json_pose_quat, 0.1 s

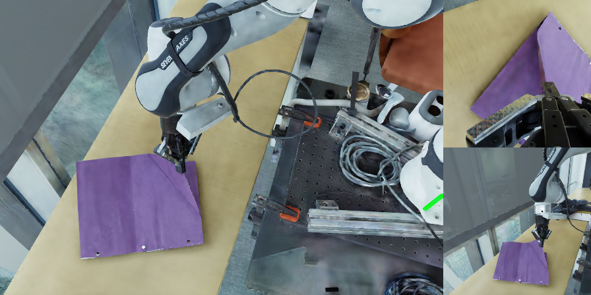R 542 126 139, -14 37 -92, 38 88 29, 2. Camera 285 567 1013, 18 -51 -84, -94 -33 0
{"arm": {"position": [0.542, 0.126, 0.139], "rotation": [0.105, -0.177, -0.964, -0.171], "gripper": 0.002}}

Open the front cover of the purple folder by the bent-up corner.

{"arm": {"position": [0.506, 0.067, 0.165], "rotation": [0.059, -0.296, -0.947, -0.114], "gripper": 0.000}}
